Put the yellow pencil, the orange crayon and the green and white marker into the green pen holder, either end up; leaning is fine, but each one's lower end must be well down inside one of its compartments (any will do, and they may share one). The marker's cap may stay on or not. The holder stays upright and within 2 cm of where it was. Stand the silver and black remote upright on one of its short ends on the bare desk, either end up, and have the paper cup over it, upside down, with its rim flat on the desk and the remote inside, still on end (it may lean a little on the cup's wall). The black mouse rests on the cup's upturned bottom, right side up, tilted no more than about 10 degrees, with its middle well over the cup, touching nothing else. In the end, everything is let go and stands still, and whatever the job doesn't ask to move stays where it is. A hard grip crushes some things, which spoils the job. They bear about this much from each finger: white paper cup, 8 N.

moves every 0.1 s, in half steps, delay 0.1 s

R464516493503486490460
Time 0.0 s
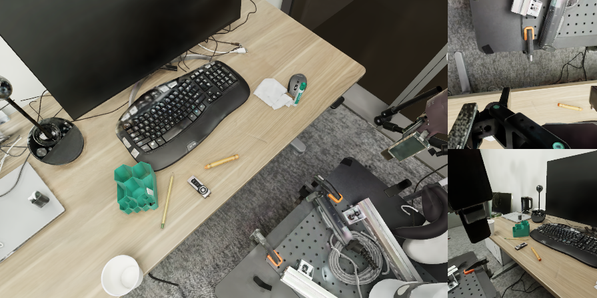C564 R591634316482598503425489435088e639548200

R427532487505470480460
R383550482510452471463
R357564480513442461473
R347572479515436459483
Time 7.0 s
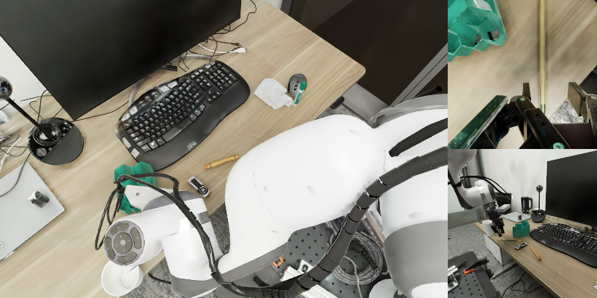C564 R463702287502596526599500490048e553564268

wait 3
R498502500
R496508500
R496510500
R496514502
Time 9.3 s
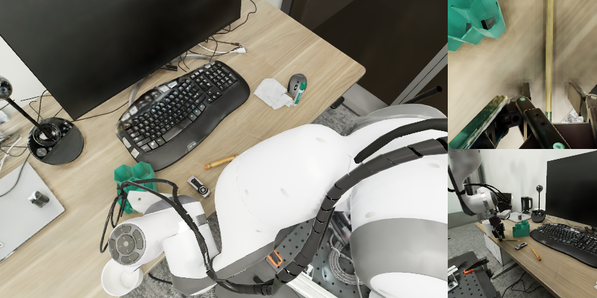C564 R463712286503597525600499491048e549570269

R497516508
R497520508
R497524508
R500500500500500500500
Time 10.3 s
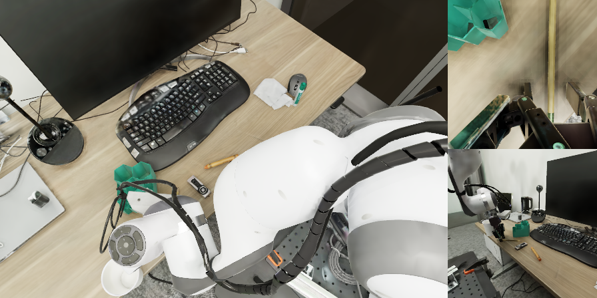C564 R462712286503597525600499492040e548570269

R506502500500500498466
R508504501500500498476
R508504501500500498486
R508504501500500498495
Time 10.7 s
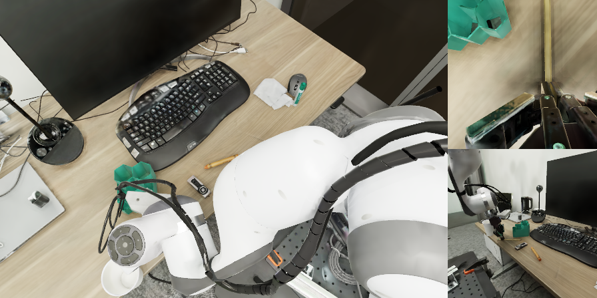C564 R461712286502597525600500492006e548570269

R508504501500500498495
R508504501500500498495
R508504501
R508504501
R508504501
R508504501
R508468501500504500495
R506434502502506502495
R495406514501522514495
R484384525502536528495
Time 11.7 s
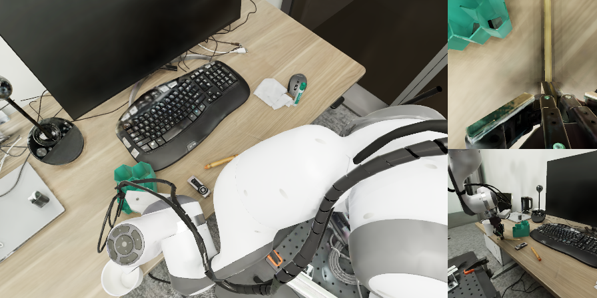C564 R461710286502597525600501490006e549569269

R479382535501550542495
R477394536500558550495
R479408537498564556495
R481418537498566558495
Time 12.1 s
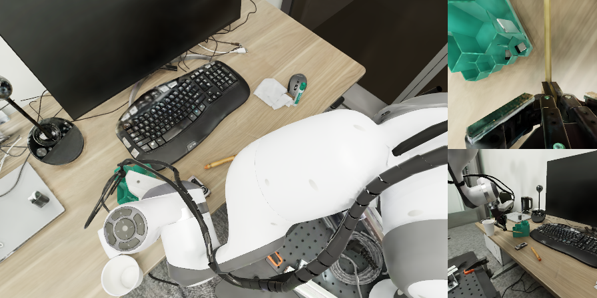C564 R454696292489596526593519469006e554563268

R479422537500566558495
R478422530500566558495
R474420526500566558495
R472418524498566560495
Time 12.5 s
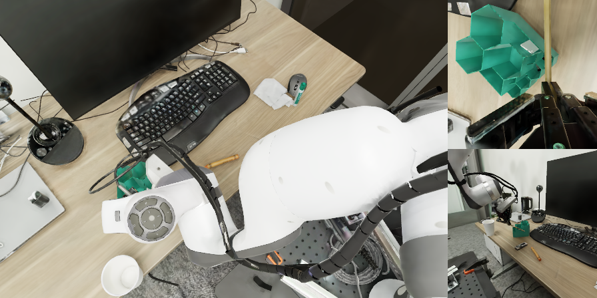C564 R449688299471590532570542442006e556559264

R470418526498566560495
R472422524496562558495
R475434518497548546495
R466432522497548548495
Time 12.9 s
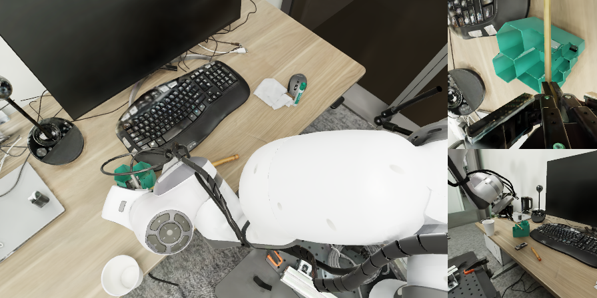C564 R445680303460581543536557426006e554557256

R462428527496552552495
R455422537496558560495
R451420543498562562495
R447422546500564562495
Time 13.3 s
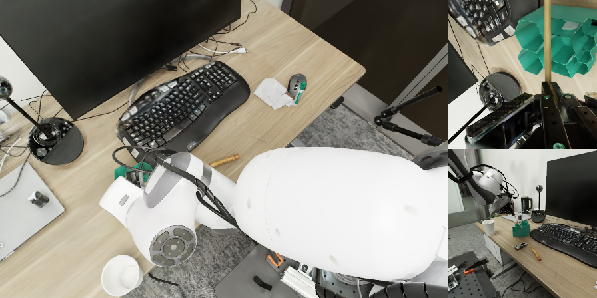C564 R441672308454572553502560420006e553556250

R445424546500564562495
R440428548500562562495
R438432550500562562495
R436438554499562564495
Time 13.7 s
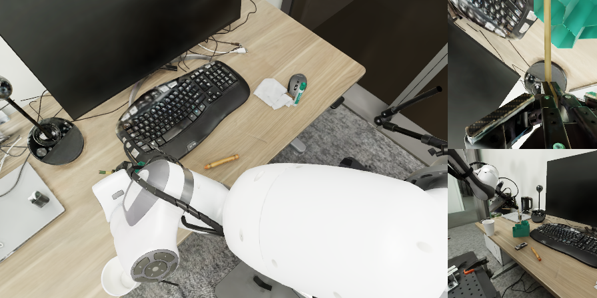C564 R434661314455559567460554426006e551557247

R436444556499564564495
R432452555499564564495
R430458555500562562495
R437478546500554556495
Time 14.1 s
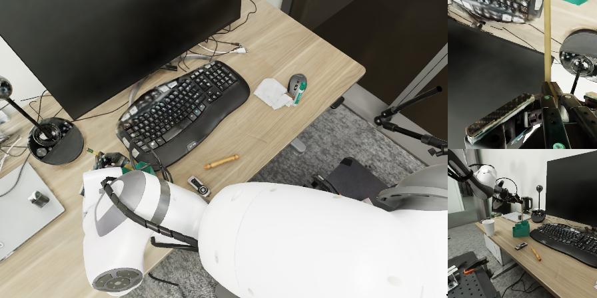C564 R428653322464546581425537445006e547562245

R445496538501546548495
R458502527500530534495
R469502516500518522495
R479494509501508514495
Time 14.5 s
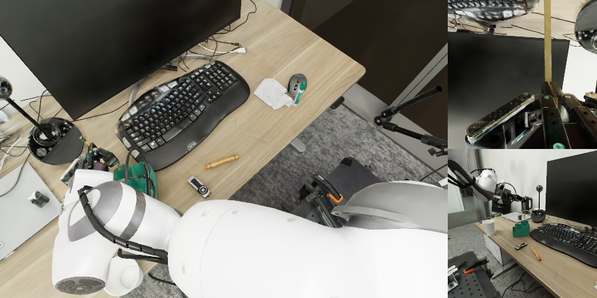C564 R422653327473540587410521462006e540570244

R485486507501506510495
R491484507501504508495
R492484505500504506495
R494488506
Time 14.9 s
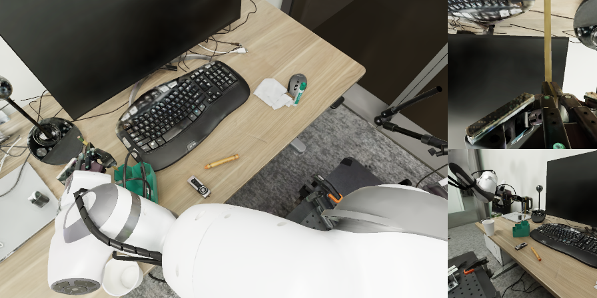C564 R421653327473539588408518464006e539573244

R496494504
hold
hold
R500504500
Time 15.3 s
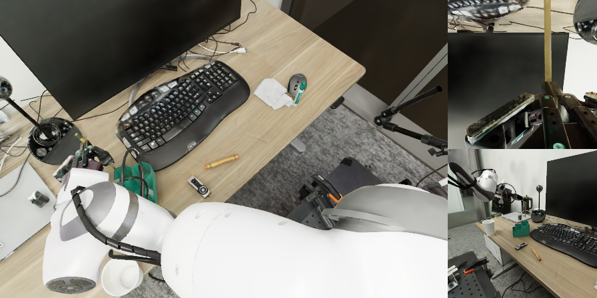C564 R420652328473539588408516465006e539573244

hold
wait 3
R504526498
R508552497
R512580495
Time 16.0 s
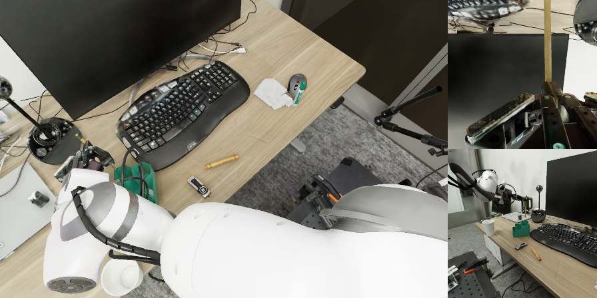C564 R420653328474539588408516465006e538574244

R517598493
R515598493
R513588493
R511568493
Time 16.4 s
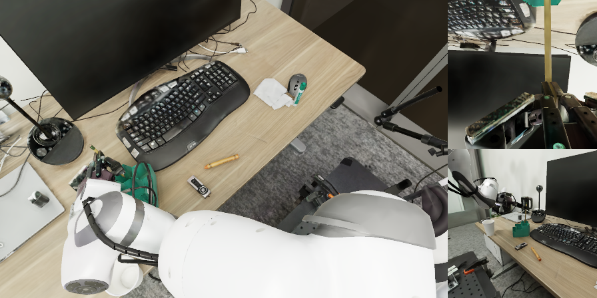C564 R423667328476540588407517467006e536579244

R509552491504494502495
R503528492504494502495
R499510492504494502495
R496498494502494502495
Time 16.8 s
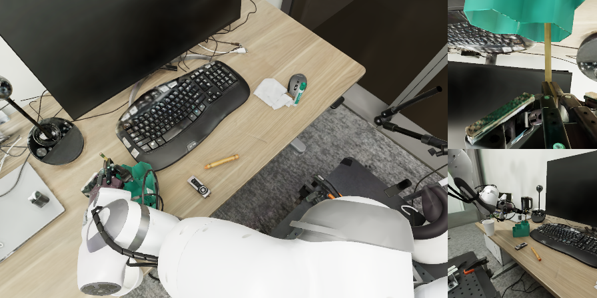C564 R425676327476540588407517467006e534583244

R494492496502494502495
R494490496502494502519
R496490496502494502519
R496492496502496502517
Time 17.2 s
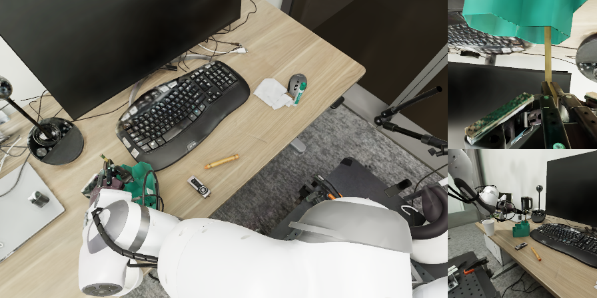C564 R425677327475540588407517467012e534583244

R500494496502496500507
R510474479
R519456459
R536440444494502502500
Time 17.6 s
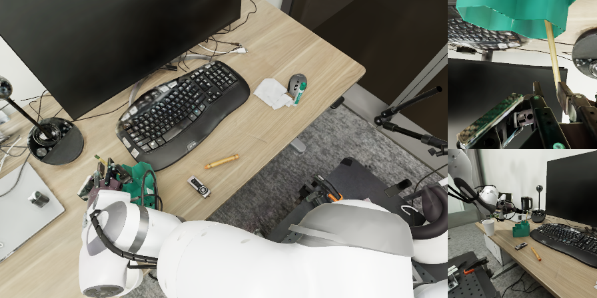C564 R423675326473538588408516465024e534582243

R551428437492506503500
R589452466473520510530
R621482495459532517530
R645512520444542522527
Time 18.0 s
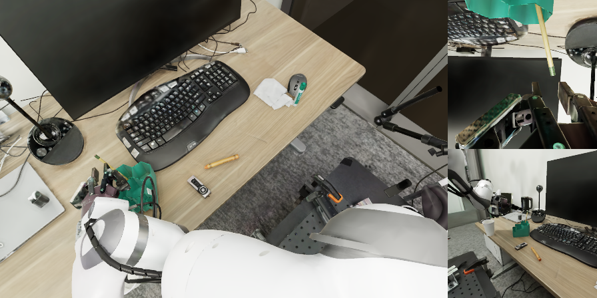C564 R426667319473541587406510466032e538574240

R648530531434544527517
R644536530428544529508
R636534526427544533500
R629530519427546533500
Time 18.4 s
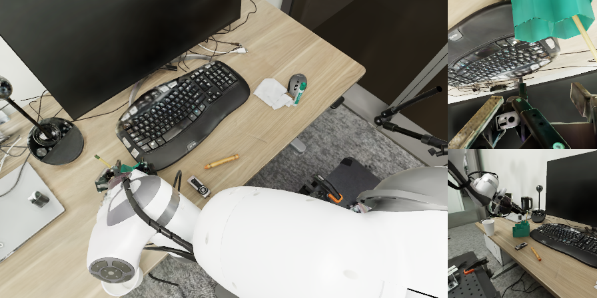C564 R444671326483562577402490486054e546564247

R624526511427546533500
R618526506427546533500
R612524506429542533500
R610522506431540533500
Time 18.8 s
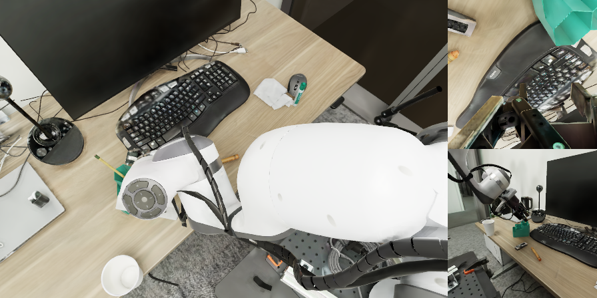C564 R460676332485582555406472517054e555557257

R610520508431540533500
R608518508432540531500
R606518508433540533500
R606516510433538533500
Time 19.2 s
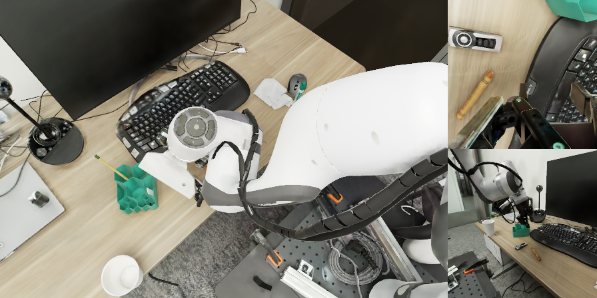C564 R475681336479594528419467548054e567553269

R606518510435538533500
R605518512435538533500
R605520514435538535500
R603526511431538535500
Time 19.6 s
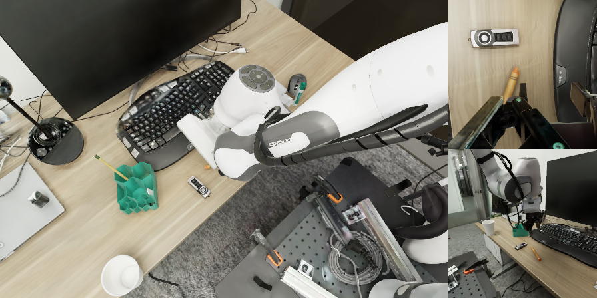C564 R491684341466594505438474574054e582552282

R599530513431538537500
R581542512437532536500
R562552508445528534500
R518568497460516527500
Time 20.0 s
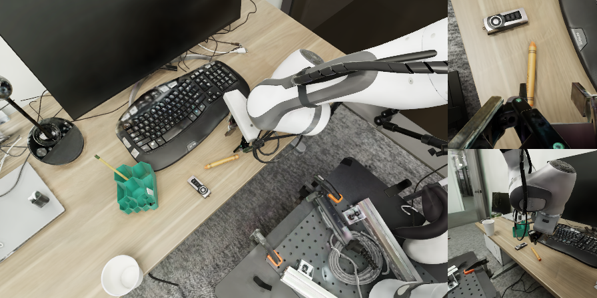C564 R510690346452587487459491591054e599556292

R481576489474508520500
R459554485483502517500
R455528489489500513500
R462506497495500510500
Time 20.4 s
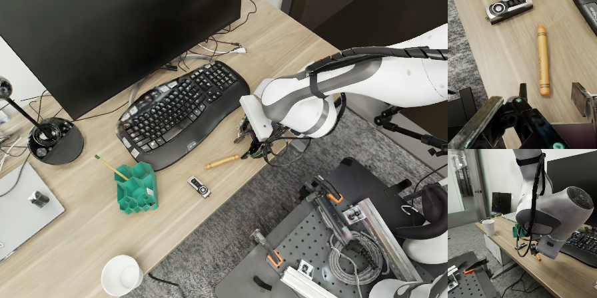C564 R514701345445581479464500593054e605564301

R470492504497500508500
R476486502500500506500
R478488500498500506500
R482490499
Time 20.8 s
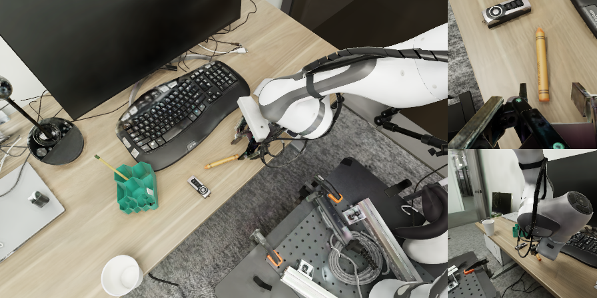C564 R512702345444580479465500594054e605566302

R488494497
R494496496
R498500496
R502500496
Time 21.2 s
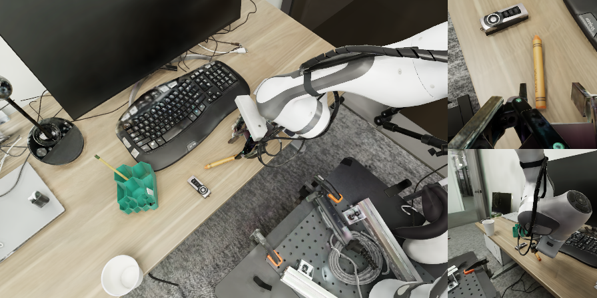C564 R510701346443579478465500594054e604566302

hold
hold
hold
R504502500
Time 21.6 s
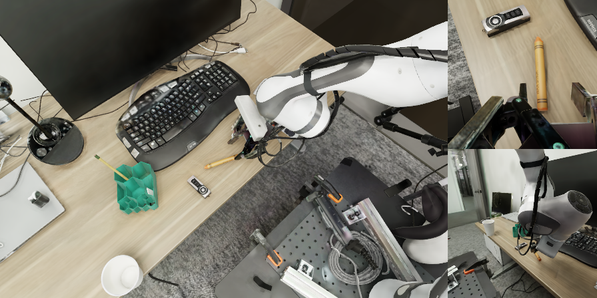C564 R509701345442579477464501593054e604567302

R504502502
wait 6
R494518498
R490536495
R486548495
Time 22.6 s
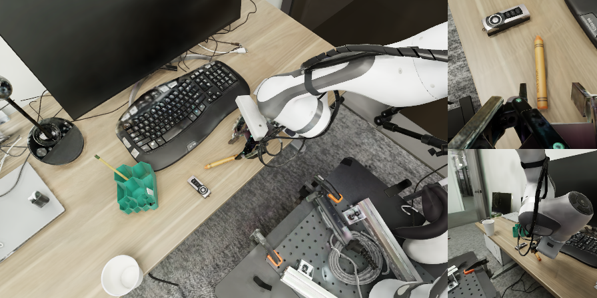C564 R510701345442578477464501593054e605567303

R482556495
R484552497
R486546499
R490532503506502498500
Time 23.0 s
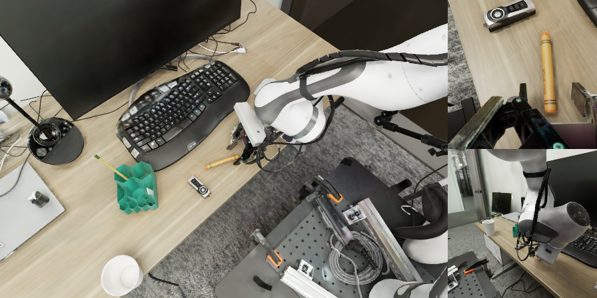C564 R509708343442577475463503593054e604571306

R494520506506502498500
R495510508506502496500
R495506510506502496500
R495504510506502496460
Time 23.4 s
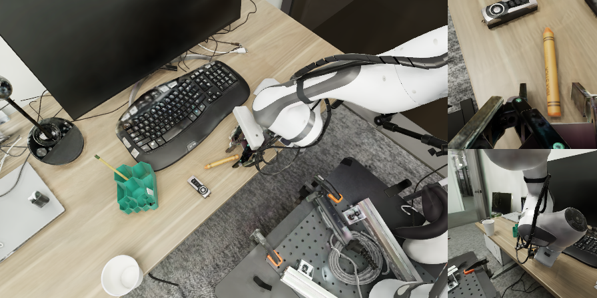C564 R508710342441577475463502593054e603574307

R497504508506502496460
R498504504504502496460
R500504502502502498460
R500502500500500498470
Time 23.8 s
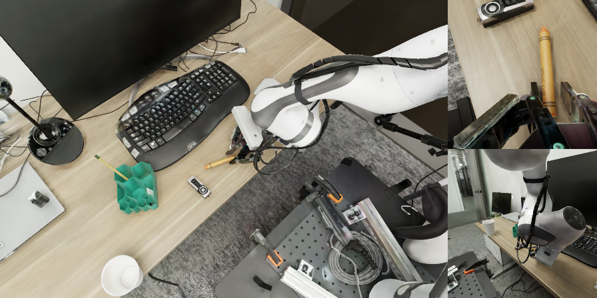C564 R507711343442578477464500593026e603574307

R502500500500502498480
R502500500500502500487
R502500500500502500487
R502500498500500500487
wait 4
R502466498
R500432498500500498490
R478400492513492487490
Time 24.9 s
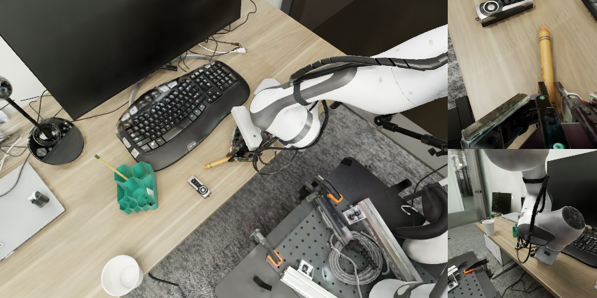C564 R507710344442579478464500593014e601573306

R455376481524484476490
R432370465537474463490
R421374454548468451490
R417382454554466446490
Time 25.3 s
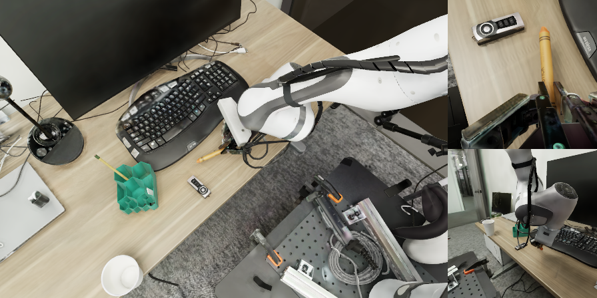C564 R499698345451586485457492590014e593563297

R421388458558468446490
R424398466556468446490
R426408475554468446490
R423420486554470446490
